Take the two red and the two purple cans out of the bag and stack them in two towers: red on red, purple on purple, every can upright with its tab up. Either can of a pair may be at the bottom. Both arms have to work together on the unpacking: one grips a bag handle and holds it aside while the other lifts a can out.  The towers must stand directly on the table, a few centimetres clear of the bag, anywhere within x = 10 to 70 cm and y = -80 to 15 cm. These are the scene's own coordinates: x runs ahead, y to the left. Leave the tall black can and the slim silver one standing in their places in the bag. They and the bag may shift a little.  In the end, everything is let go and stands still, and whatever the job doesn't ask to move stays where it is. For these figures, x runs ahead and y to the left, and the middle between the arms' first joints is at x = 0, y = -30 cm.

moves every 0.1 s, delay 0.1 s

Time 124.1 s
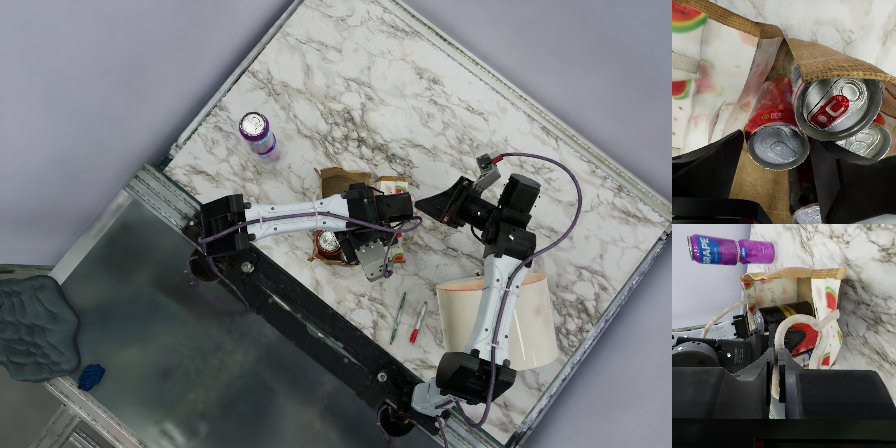C585 R546750281431551552555583492008 L514778265509594468408496461067

L502499498501501499485
L502499498501501499485
L502499498500500499485
L502499498
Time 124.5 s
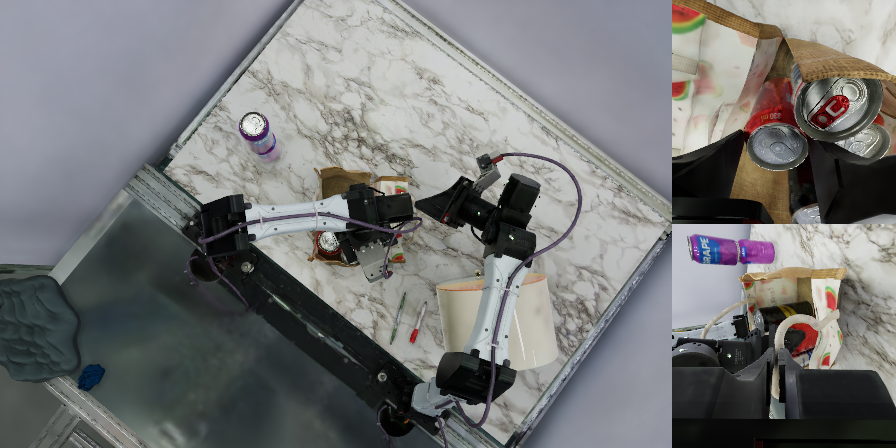C585 R546750281431551552555583492008 L514778265509594469408496461066

L502499498
L502499498
L502499498
L502499499
L495487498499501502490
L488476497499501505490
L488456497499502505490
L488439498499502504490
L491427500499499498490
L492423502500497494490
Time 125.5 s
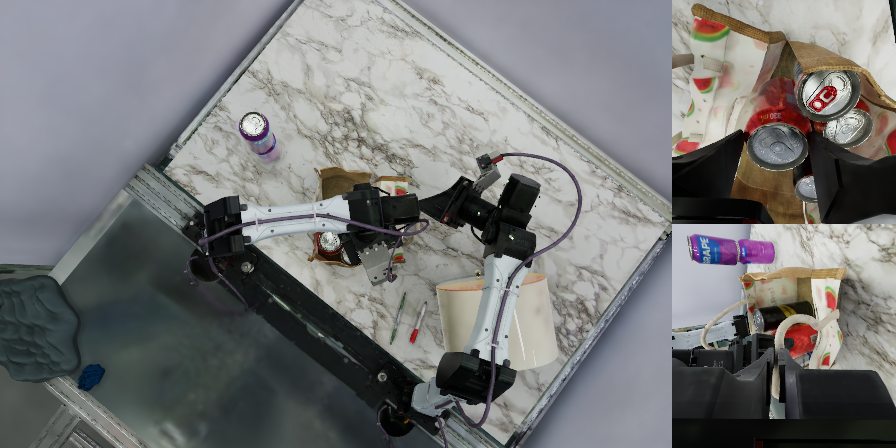C585 R546750281431551552555583492008 L517766264510595469407498462066

L484427501499490491490
L478427501499484489490
L470429505498478489490
L468425510497473487490
